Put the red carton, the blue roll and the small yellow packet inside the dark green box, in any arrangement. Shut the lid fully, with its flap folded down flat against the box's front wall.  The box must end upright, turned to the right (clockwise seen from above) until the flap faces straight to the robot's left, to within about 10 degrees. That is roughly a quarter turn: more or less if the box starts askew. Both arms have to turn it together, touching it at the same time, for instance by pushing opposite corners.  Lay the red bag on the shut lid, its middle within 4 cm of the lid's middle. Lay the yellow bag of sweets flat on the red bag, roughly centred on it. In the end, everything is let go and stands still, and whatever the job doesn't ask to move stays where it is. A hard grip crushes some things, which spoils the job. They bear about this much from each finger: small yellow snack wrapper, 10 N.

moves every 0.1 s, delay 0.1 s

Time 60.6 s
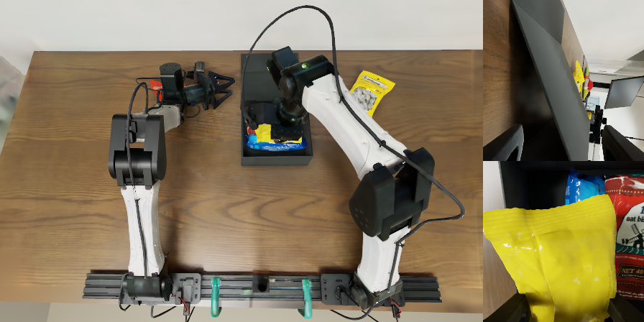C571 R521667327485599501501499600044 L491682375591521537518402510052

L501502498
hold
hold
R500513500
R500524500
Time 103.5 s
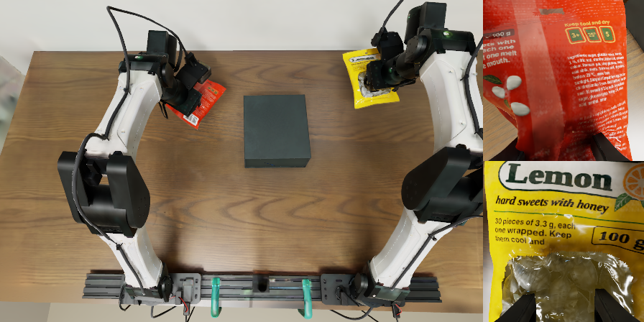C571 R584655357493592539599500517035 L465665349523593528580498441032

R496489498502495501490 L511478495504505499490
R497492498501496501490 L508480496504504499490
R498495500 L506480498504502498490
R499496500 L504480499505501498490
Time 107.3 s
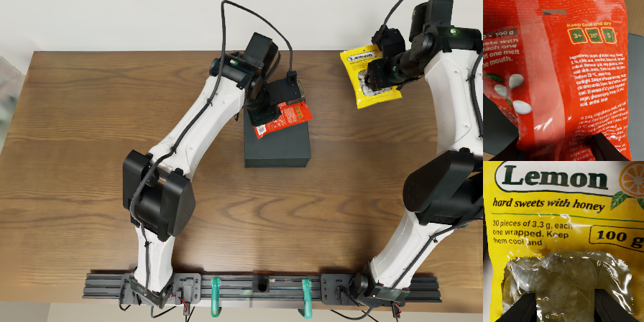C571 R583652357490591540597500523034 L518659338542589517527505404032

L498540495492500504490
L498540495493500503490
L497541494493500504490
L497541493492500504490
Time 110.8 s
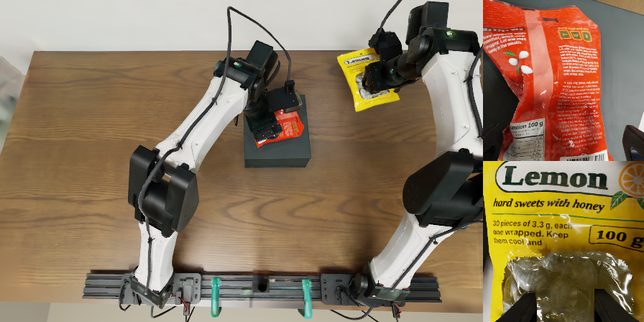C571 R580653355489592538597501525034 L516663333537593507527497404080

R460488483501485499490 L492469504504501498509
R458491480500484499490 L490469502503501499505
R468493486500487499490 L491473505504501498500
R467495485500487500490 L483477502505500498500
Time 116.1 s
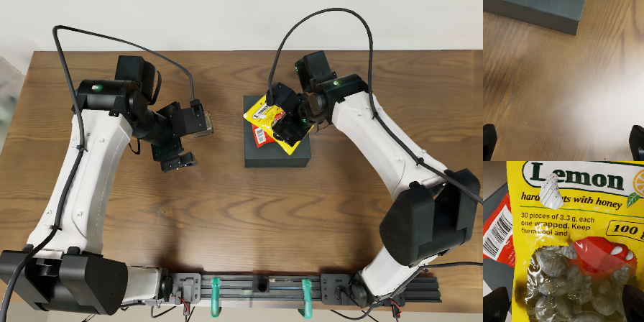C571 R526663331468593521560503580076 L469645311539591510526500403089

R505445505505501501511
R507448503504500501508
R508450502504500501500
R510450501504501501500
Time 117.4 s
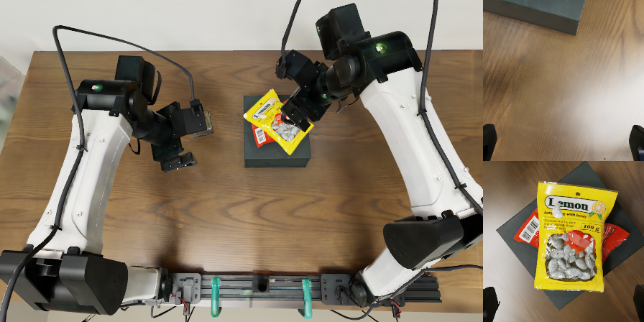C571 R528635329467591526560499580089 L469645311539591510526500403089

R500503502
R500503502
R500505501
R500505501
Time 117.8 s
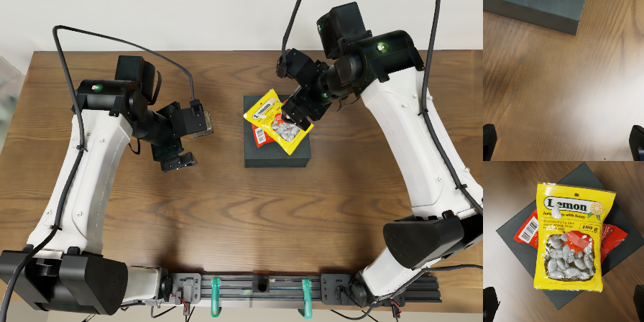C571 R528635330467591526560499580089 L469646311539591510526500403089

R500503501
R500502500
hold
hold
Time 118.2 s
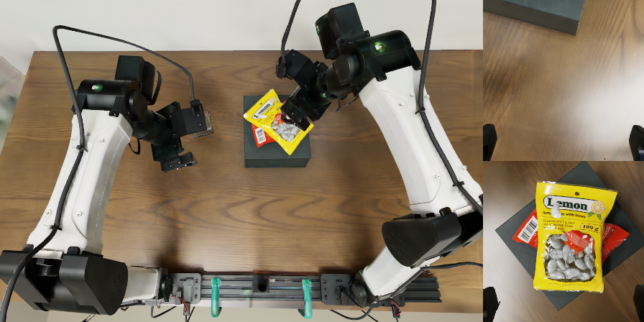C571 R528636330467591525560500580089 L469645311539591510526500403089

hold
hold
hold
hold
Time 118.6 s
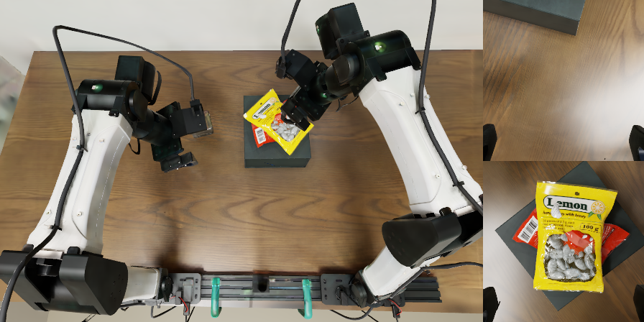C571 R528636330467591525560500580089 L469646311539591510526500403089

hold
hold
hold
hold
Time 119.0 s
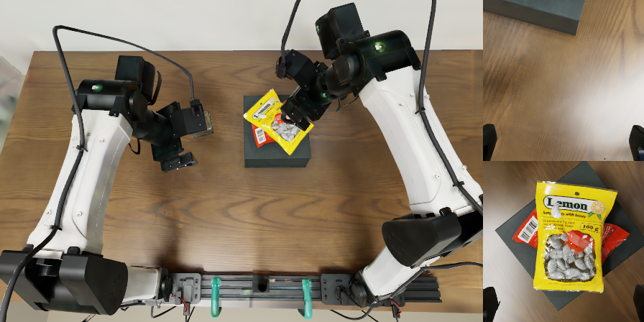C571 R528636330467591525560500580089 L469646311539591510526500404089

hold
hold
hold
hold
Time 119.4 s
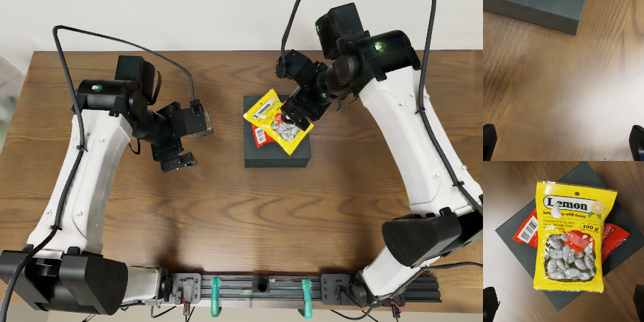C571 R528636330467591525560500580089 L469646311539592510526500404089

done
